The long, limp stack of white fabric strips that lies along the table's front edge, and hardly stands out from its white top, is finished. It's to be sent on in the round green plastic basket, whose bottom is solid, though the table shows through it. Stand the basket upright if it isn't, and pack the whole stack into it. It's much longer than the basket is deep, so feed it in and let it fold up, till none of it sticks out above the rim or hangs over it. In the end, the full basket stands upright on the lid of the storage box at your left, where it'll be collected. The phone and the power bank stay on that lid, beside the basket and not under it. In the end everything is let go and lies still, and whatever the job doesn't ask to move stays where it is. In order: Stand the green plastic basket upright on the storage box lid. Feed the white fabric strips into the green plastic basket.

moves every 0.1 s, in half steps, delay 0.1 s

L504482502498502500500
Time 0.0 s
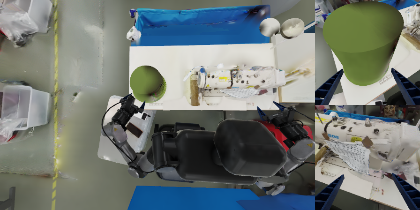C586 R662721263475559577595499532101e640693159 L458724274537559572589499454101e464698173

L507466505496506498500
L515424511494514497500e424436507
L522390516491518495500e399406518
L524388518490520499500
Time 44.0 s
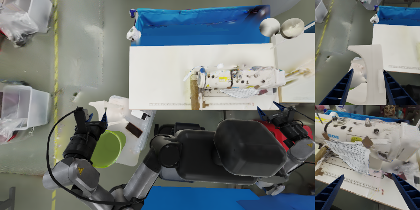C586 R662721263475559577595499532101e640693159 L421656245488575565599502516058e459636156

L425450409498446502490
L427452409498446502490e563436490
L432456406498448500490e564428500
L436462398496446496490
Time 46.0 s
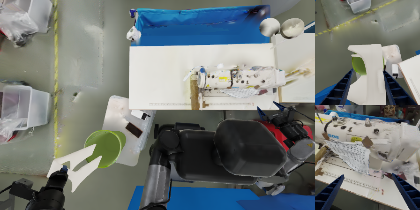C586 R662721263475559577595499532101e640693159 L393641184452586515536504593058e484603161

hold
hold
L500516502
L498532502498500498490
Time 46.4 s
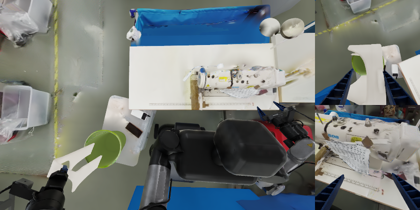C586 R662721263475559577595499532101e640693159 L393642184452586515536503593058e484604161

L498570502497500494490
L496602504497500492490
L499616506497500490490
L497612506497500490490
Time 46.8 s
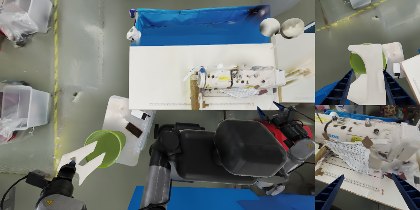C586 R662721263475559577595499532101e640693159 L393657185455588513535504594058e483607158

L495614507497500490490
L493614509497500490490
L493614509497502488490
L493614507497502488490
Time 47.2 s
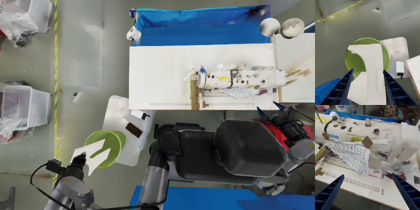C586 R662721263475559577595499532101e640693159 L391681186461592511535504594058e477612157

L493614507497500490490
L495614507497500490490
L502610504497502490490e458546498
L508606501497502490490e461548496
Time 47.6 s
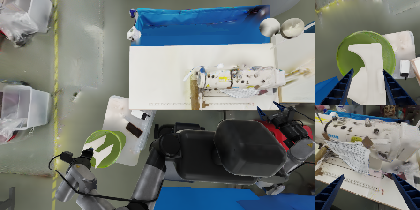C586 R662721263475559577595499532101e640693159 L390704186468594508535504594058e468618157

L520600498497500490490
L529594493497500488490
L529592491497502488490
L524590496497502490490
